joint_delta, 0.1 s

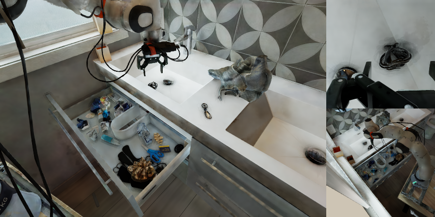R joints 3 42 -13 -80 11 117 -58, 705 -89 6, -5 1 -100, -72 70 4, 82. Camera 106 -475 434, 63 36 -69, 46 -89 -5

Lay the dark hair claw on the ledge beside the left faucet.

R494561512587504467506501
